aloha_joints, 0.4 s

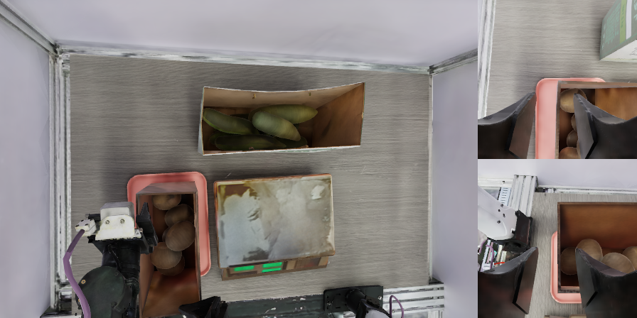R joints 70 102 91 -9 -20 -8, 125 216 272, -3 94 -33, 100 4 0, 44. L joints 1 71 74 -38 0 -1, 355 314 270, 82 2 -58, 4 -100 2, 45. Camera 455 204 852, -1 -17 -99, 0 -99 17
[0.016, 1.236, 1.294, -0.667, -0.002, -0.023, 0.51, 1.227, 1.782, 1.585, -0.165, -0.348, -0.133, 0.50]

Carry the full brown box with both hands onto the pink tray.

[0.014, 1.225, 1.650, -1.144, 0.005, -0.013, 0.51, 1.153, 1.601, 1.659, -0.422, -0.415, -0.161, 0.51]
